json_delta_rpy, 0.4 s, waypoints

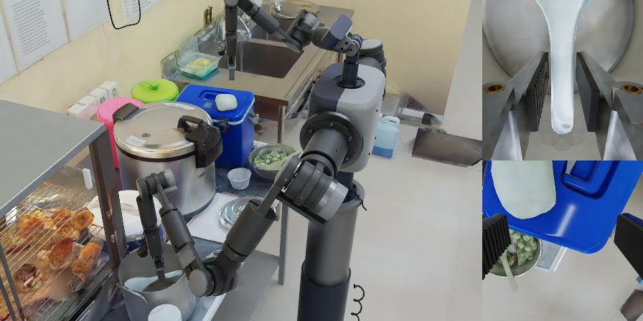R 567 -468 428, 7 -14 -99, 43 -89 15, 72. L 445 397 138, -9 1 -100, 65 -76 -7, 21. Camera -258 1454 1426, 31 -76 -56, -93 -38 0

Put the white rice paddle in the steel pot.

{"right": {"position": {"x": -0.2, "y": 0.3, "z": -0.6}, "rotation": {"roll": -0.6, "pitch": 0.4, "yaw": -0.2}, "grip": 1.00}, "left": {"position": {"x": -11.1, "y": 0.9, "z": -75.0}, "rotation": {"roll": -0.5, "pitch": 1.2, "yaw": 0.2}, "grip": 0.00}}
